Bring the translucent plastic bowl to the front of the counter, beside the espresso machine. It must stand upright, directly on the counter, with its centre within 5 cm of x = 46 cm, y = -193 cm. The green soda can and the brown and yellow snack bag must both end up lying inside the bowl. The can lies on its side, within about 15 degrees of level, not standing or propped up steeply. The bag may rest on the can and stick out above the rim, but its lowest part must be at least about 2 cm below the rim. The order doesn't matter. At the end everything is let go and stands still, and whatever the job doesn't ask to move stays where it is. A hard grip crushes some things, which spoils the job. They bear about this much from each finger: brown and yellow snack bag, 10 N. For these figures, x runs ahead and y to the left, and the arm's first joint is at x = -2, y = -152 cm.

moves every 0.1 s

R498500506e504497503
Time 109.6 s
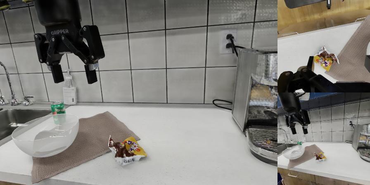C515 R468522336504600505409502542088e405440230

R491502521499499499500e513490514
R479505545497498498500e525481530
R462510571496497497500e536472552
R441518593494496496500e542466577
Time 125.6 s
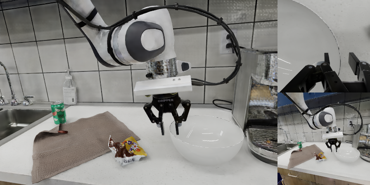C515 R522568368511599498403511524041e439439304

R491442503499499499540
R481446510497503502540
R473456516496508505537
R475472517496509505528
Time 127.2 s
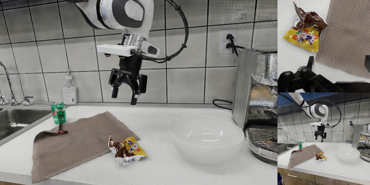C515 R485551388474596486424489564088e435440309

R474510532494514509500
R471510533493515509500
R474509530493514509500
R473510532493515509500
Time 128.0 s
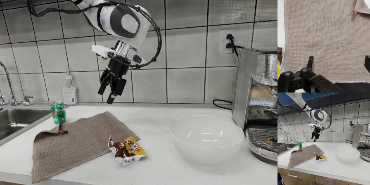C515 R463552404451586488450483585088e436447319

R474510529494514510500
R472511530493515510500
R470511531493516511500
R474510529494514510500
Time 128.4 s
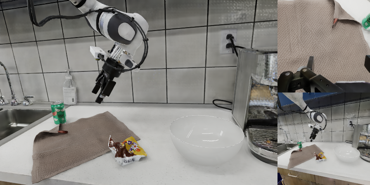C515 R453552411441580492465483592088e436450322

R472511530493515510500
R470511531493516511500
R473510528493514510500
R471511529493515511500
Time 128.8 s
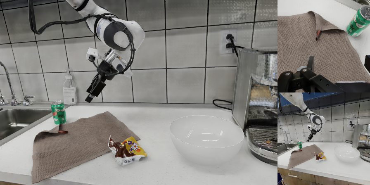C515 R443552419432573498481485597088e436452325

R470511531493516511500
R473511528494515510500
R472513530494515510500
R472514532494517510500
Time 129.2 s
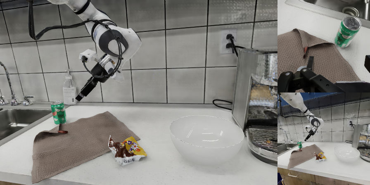C515 R432552425424565504496489599088e435454327

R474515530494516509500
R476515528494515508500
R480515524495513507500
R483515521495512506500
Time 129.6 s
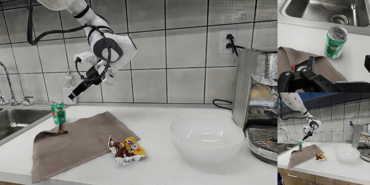C515 R425552432420559511508493599088e435455329

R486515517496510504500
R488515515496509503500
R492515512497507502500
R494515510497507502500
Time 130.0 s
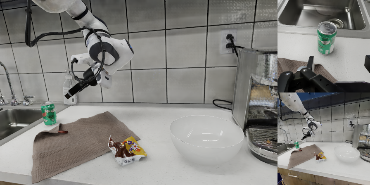C515 R420552436418555515515496599088e434456329

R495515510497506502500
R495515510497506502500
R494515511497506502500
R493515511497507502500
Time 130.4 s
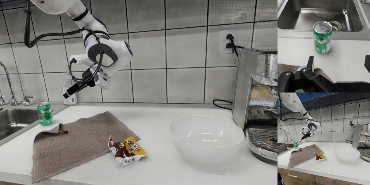C515 R418552437417553517519498598088e434456330

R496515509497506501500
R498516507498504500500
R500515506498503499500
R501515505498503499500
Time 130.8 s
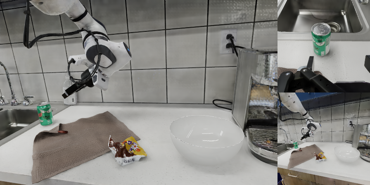C515 R417552438417552518520499598088e433456330

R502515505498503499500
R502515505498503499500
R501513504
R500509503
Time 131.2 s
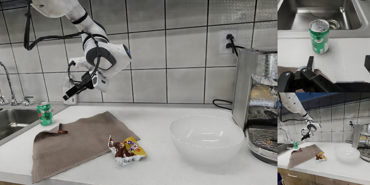C515 R417555439417553519523500597088e433457331

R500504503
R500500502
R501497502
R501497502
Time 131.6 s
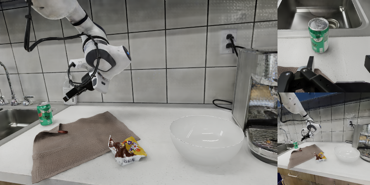C515 R417557439418553519523501597088e433458331

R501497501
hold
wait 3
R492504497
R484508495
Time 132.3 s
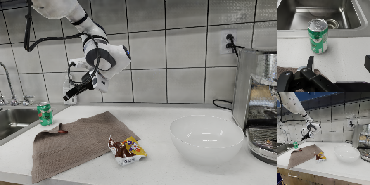C515 R417556439418553519523500597088e433458331

R471514492
R462520489
R461520487
R460521486
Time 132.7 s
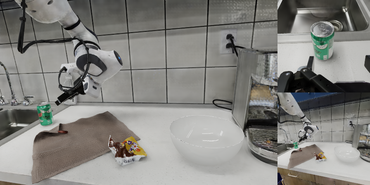C515 R406561438417553518523503597088e430458332

R460520485
R469515487503500500500
R472514489503500500500
R476513492503500499500
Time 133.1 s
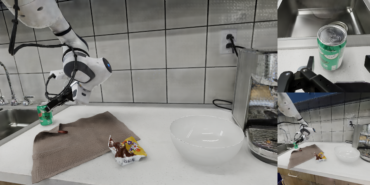C515 R395567437417553518524503597088e427458333

R484509494503500499500
R484510496503499499500
R485510498503499499500
R486511499503499499500
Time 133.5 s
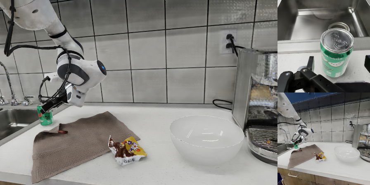C515 R390569436417553519524503597088e425458333

R487512500503499499500
R489512500503499499500
R491511500503499500500
R492510501503499500500
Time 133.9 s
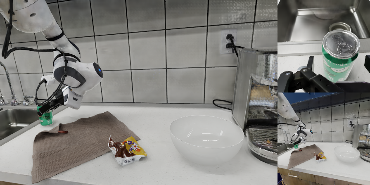C515 R387571436417553518524503597088e424459334

R492509501504499500500
R492509502504499499500
R494507502503499499500
R496506502503499499500
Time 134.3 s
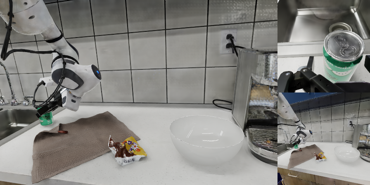C515 R385573436417553519524503597088e423460334

R498504502503499499500
R499504502503499499500
R499503502503499500500
R499503502503499500500
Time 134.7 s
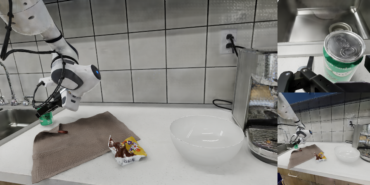C515 R385573437417553519524503597088e423460334

R499503502
R500503501
hold
hold
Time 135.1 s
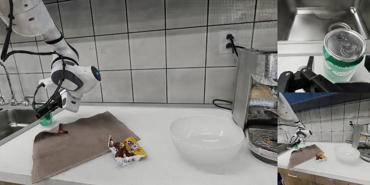C515 R384574437417553519523500597088e423461335

hold
hold
hold
R500499500500500500460
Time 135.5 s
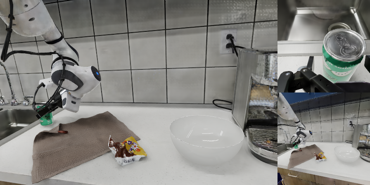C515 R384574437417553519523500597088e423461335

R500499500500500500460
R500499500500500500460
R500500499500500500460
R500500499500500500460
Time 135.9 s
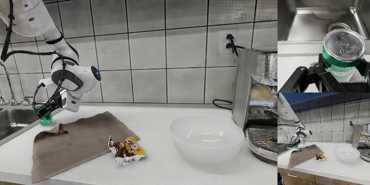C515 R384574437417553519523500597058e423461335

R500500499500500500460
R500500499500500500460
R500500499500500500460
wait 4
R501489499
R502478498
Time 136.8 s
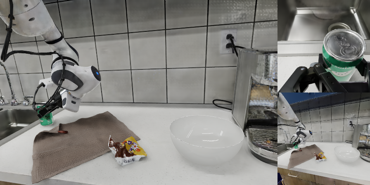C515 R384574437417553519523500597058e423461335

R512459493503496495490
R522441488506492490490
R539433478508488485490
R550431469509486482490
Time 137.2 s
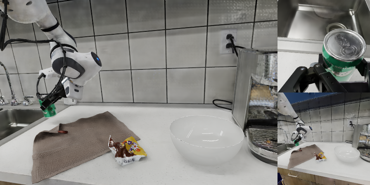C515 R391562437422560518515490598058e423454329

R538449469505490487490
R535465467504491490490
R534479465503490491490
R539486464504489490490
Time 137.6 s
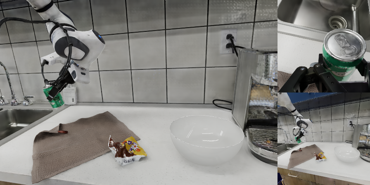C515 R403552432429568516505482598058e424446321

R533488470503490492490
R534488470503490492490
R536489470504490491490
R541490468504489490490
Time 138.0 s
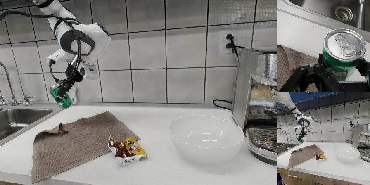C515 R414552426434574514495477597058e426444317

R534489472503491492490
R535489471504491492490
R537490470504490491490
R541491468505489490490
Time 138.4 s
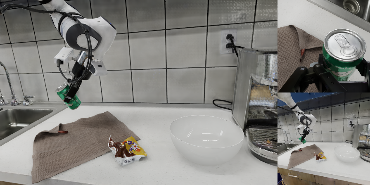C515 R424552420440579513485473595058e427441313

R534490473504492491490
R536490474505492491490
R538491473505491490490
R543492472506490488490
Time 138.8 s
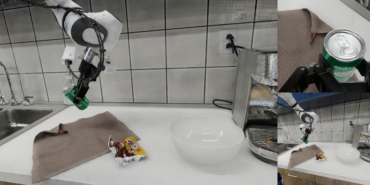C515 R434551415445582512476470592058e428440310

R536492475505492490490
R537492475505492490490
R539492474506492489490
R543492472506491488490
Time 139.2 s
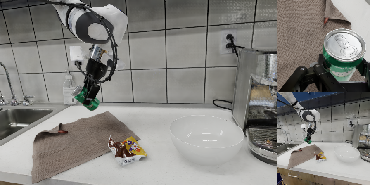C515 R447552409453587513465467588058e429438306

R535491476505492490490
R536490475505492490490
R539491475506491489490
R543491473507490488490
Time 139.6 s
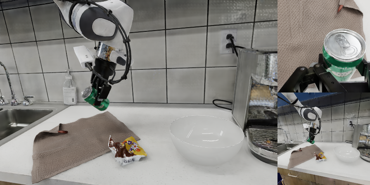C515 R458551404461591515455466582058e430436302

R536491476505492490490
R536491475505492490490
R538491475506491489490
R543492474507490488490
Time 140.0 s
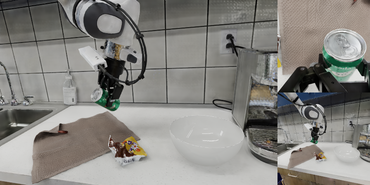C515 R469552399468593518445466576058e431435299

R535491477505492490490
R536491476505492490490
R538490476506491489490
R543491474506490488490
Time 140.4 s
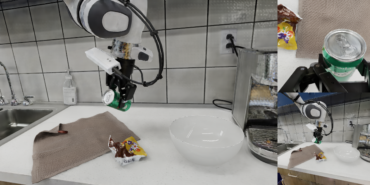C515 R480552394475595521436468570058e432434296

R535491477505492490490
R536491476505492490490
R538490477506491489490
R542490475507490488490
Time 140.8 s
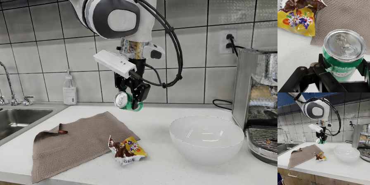C515 R489552389482595525429470564058e433433293

R535490478505492490490
R535490477505492490490
R537490478506491489490
R541490477507490488490
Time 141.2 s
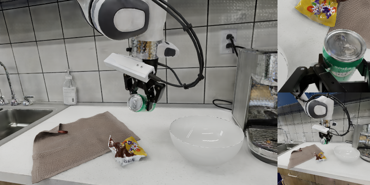C515 R501552383489595528422474557058e434433291

R534490480506492491490
R534490481507492491490
R536489482507491490490
R541489481508490489490
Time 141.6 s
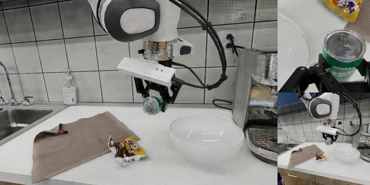C515 R513552376497594533414480547058e435433290

R534490484507492491490
R536492483507492491490
R539493483507491490490
R544495482507491488490
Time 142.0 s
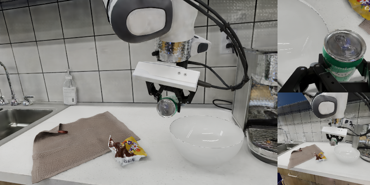C515 R523551371502592540409485539058e437433289

R538495485506493490490
R538498487505493490490
R536499490505492491490
R536499492505492491490
